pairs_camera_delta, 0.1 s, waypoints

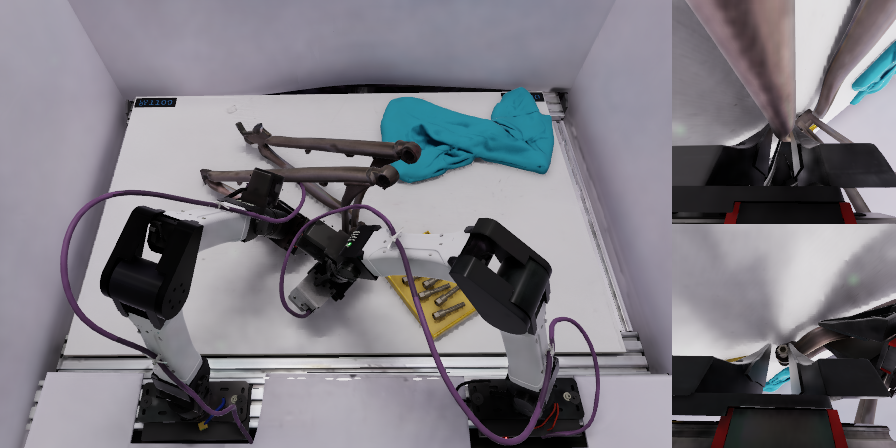R 19 77 1029, -16 19 97, -72 -69 2, 29. L -48 32 1057, 46 13 88, 50 -85 -14, 28. Camera 953, -2 -51 -86

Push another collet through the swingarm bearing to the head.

R: position x=-3 y=-2 z=-2 rotation rx=+0.1 ry=-1.4 rz=+0.2 grip=+1 | L: position x=-3 y=-5 z=+1 rotation rx=+0.7 ry=-0.1 rz=+0.2 grip=-28
